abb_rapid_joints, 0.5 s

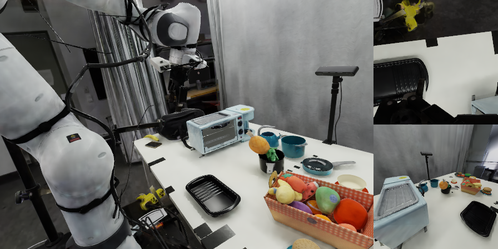R joints 14 -22 8 -135 25 106 21, 343 239 405, -23 30 -93, 16 95 27, 87. Camera 65 -426 554, 41 86 -31, 86 -48 -18
MoveAbsJ [13.5,-22.0,8.4,-135.2,24.5,106.5,20.5], vmax, fine, tool0;
g_MoveTo 87.2;

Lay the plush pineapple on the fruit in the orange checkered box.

MoveAbsJ [15.0,5.4,2.7,-109.3,15.8,110.4,52.1], vmax, fine, tool0;
